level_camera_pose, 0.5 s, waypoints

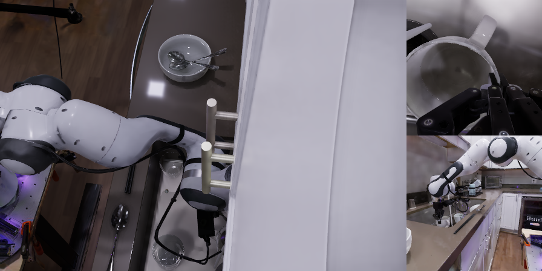R 87 1242 393, 1 100 0, -7 0 100, 5. Camera 1135, 0 87 48, 100 0 0
R522810348501600500493500600005

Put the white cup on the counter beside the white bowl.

R509772369499600500441500581000
